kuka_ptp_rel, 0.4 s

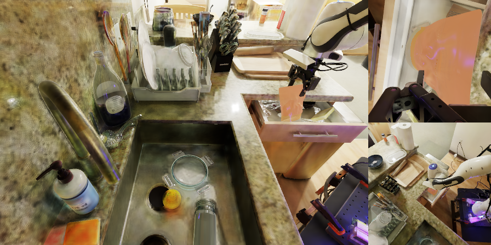R joints -29 19 6 -121 -1 138 89, 525 -224 50, -1 2 -100, 92 -39 -2, 76. Camera 267 618 494, 58 -44 -68, -59 -81 2

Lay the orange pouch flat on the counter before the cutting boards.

PTP_REL {A1 -0.10, A2 -0.01, A3 0.09, A4 -0.01, A5 -0.08, A6 0.02, A7 0.05}
GRIP(75.2)
